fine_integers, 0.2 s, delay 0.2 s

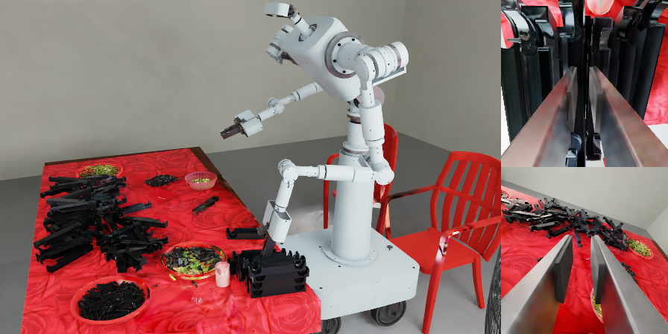R 283 -418 336, 94 0 -35, 10 -95 29, 18. L 378 355 118, 26 -3 -97, -13 -99 0, 12. Camera 927 1671 964, -33 -88 -34, -94 35 0
28302,-41848,33578,24144,3744,16739,1797,37787,35469,11841,30905,-2021,4119,1201

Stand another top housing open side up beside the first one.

28311,-41845,33594,24154,3748,16730,1650,37740,35495,11425,30966,-2049,4125,240
